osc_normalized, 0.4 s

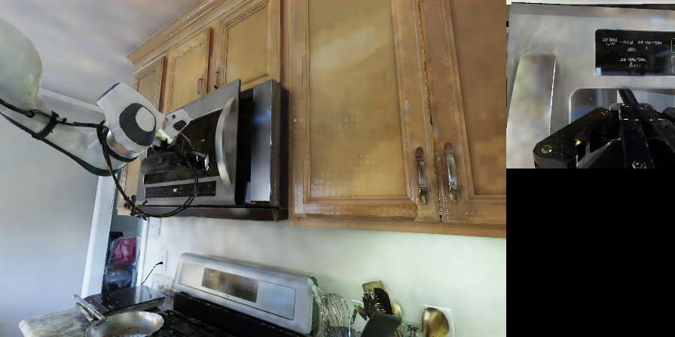R 640 52 637, 89 -19 -41, 21 98 0, 0. Camera 10 -417 518, 88 43 17, 44 -90 3

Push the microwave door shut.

[0.119, -0.039, 0.003, 0.000, 0.000, 0.000, 1.00]
